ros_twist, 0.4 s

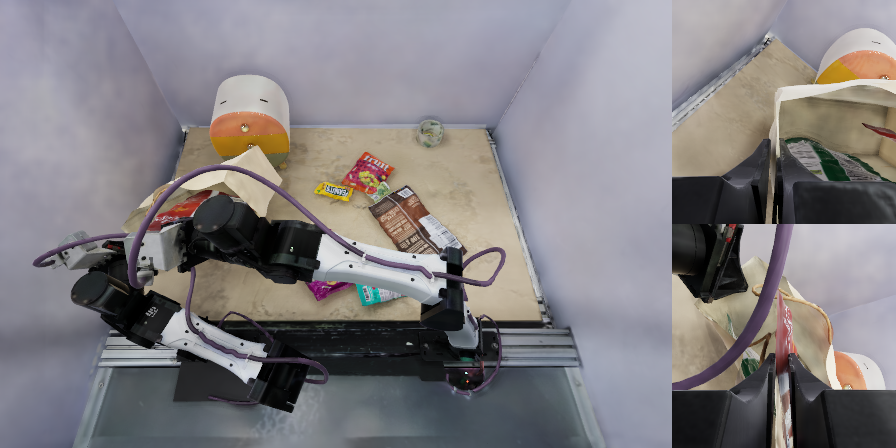R 158 286 365, 29 92 -25, 71 -4 70, 9. L 201 438 237, 93 36 -8, 35 -79 51, 4. Camera -108 12 857, 48 0 -88, 0 -100 0

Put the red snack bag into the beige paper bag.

right_twist: {linear: {x: 0.055, y: 0.011, z: -0.039}, angular: {x: -0.07, y: 0.00, z: -0.04}}
right_gripper: {position: 0.004}
left_twist: {linear: {x: 0.000, y: 0.000, z: 0.000}, angular: {x: 0.00, y: 0.00, z: 0.00}}
left_gripper: {position: 0.000}
